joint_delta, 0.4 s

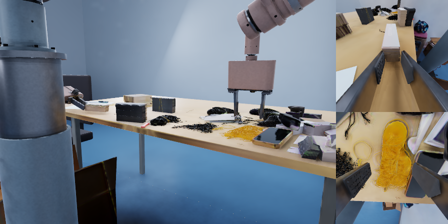R joints -43 69 70 -65 30 103 5, 549 -387 69, 6 1 -100, 6 -100 0, 80. L joints -108 -70 65 -55 -72 101 106, 422 425 31, 23 -88 -42, -97 -26 0, 31. Camera -251 -643 216, 78 60 -18, 61 -79 0

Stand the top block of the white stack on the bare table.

R500500500500500500500501 L495502508530502489523490
